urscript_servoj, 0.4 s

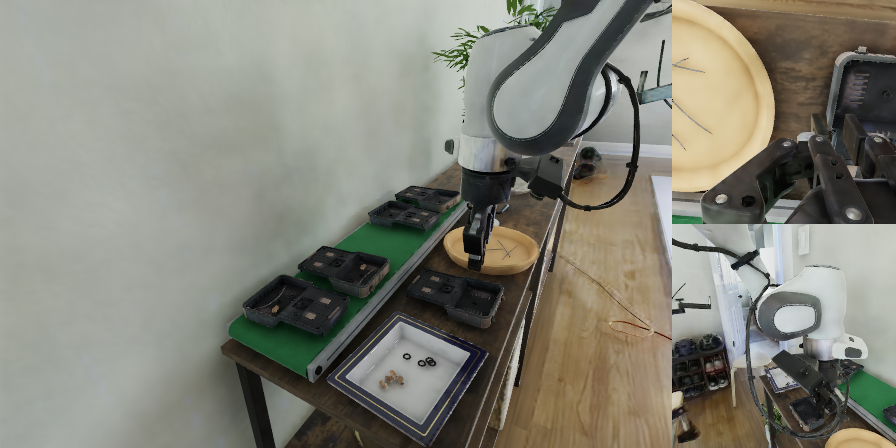R joints -8 18 -3 -134 2 154 -17, 513 -102 57, 2 0 -100, -7 100 0, 20. Camera 380 463 390, 55 -73 -42, -82 -57 -7
servoj([-0.1342, 0.3178, -0.0598, -2.3306, 0.0279, 2.6876, -0.3038])
rq_move(197)

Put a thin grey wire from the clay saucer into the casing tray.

servoj([-0.3611, 0.4264, -0.0069, -2.1084, -0.0061, 2.5544, -1.0136])
